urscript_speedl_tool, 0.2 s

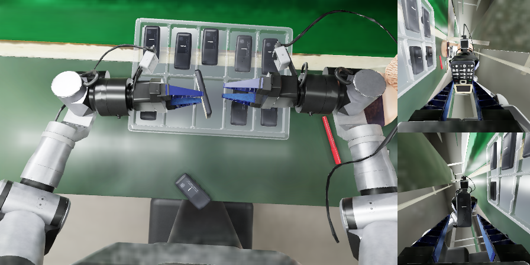R 63 661 131, -99 5 13, 3 99 -14, 67. L 1 664 118, 100 -3 5, -4 -99 13, 47. Camera 854, 0 100 5, 100 0 0

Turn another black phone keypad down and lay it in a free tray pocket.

speedl(in_tool([-0.002, 0.002, 0.044, 0.00, 0.00, 0.00]), a=5) # right
rq_move(87) # right
speedl(in_tool([-0.001, 0.003, 0.003, 0.00, 0.00, 0.00]), a=5) # left
rq_move(182) # left
